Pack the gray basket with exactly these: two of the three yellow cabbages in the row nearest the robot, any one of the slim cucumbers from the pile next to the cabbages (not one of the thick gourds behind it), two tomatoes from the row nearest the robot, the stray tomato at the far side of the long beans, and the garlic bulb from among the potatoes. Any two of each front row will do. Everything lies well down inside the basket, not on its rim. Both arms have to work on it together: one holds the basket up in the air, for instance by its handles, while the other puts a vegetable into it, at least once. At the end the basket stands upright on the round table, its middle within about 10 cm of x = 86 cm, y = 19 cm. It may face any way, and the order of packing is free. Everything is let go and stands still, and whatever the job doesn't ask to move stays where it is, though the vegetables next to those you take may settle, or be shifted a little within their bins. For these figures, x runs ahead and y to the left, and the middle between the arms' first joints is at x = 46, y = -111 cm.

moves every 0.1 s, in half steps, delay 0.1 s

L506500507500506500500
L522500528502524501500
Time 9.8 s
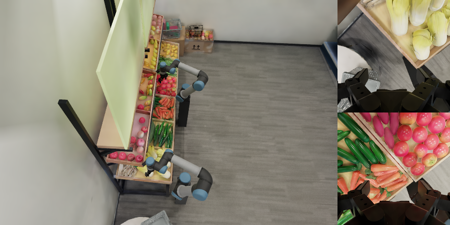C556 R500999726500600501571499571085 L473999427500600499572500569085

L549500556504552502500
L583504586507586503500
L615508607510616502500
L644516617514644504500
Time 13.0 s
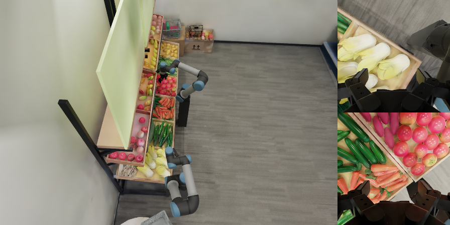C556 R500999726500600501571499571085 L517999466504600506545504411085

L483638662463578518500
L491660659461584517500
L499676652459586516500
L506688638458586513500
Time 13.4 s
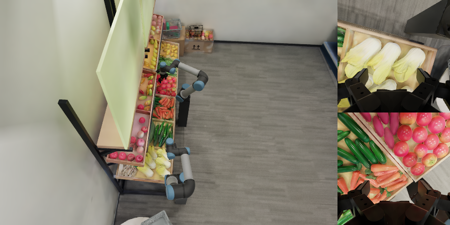C556 R500999726500600501571499571085 L515999485496600491515492402085

L511692618458584513500
L516690598459578512500
L517678577462572511500
L517660559467562509500
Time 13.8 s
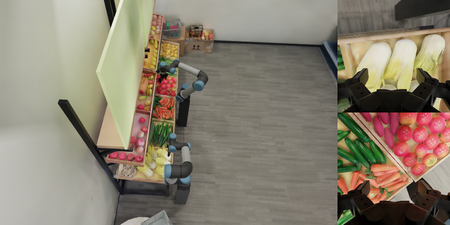C556 R500999726500600501571499571085 L516999500485596477482475405085

L513634542472552507500
L510600527480538504500
L506566516488524503500
L503538508493514501500
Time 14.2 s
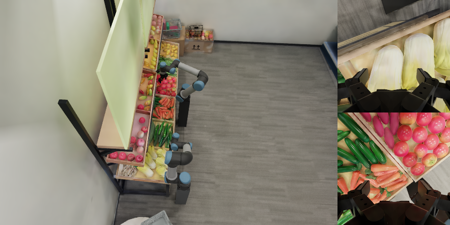C556 R500999726500600501571499571085 L517999506476592470463463415085

L503520504496508500500
L501510503
L502506501
hold
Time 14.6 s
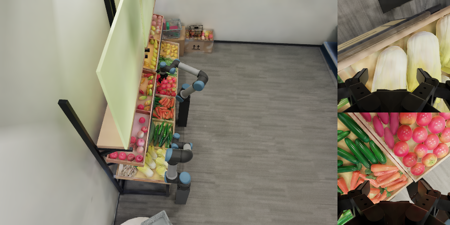C556 R500999726500600501571499571085 L518999506475592469459461418085

hold
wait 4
L498506499
L495514497501498498500
L494522495
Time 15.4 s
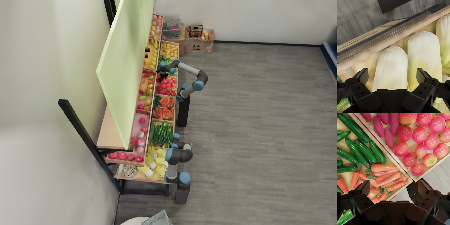C556 R500999726500600501571499571085 L518999506474592469458461418085

L492526494499496497500
L493528492
L492530489
L492530489499496497500
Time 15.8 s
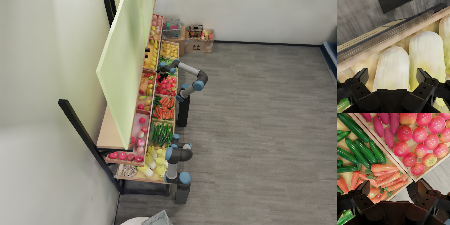C556 R500999726500600501571499571085 L517999506475592469459461418085

L492530489
L494524490
L494522490
L494520490
